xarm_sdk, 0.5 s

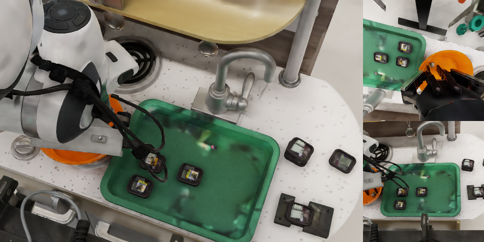R 519 103 40, -1 0 -100, -28 96 0, 29. Camera 153 -209 954, 44 18 -88, 38 -93 0
arm.set_servo_cartesian([519.3, 103.4, 39.8, 179.8, -0.7, -163.8])
arm.set_gripper_position(277)

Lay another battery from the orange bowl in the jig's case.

arm.set_servo_cartesian([523.1, 104.3, 33.3, 180.1, -0.1, -163.0])
arm.set_gripper_position(285)
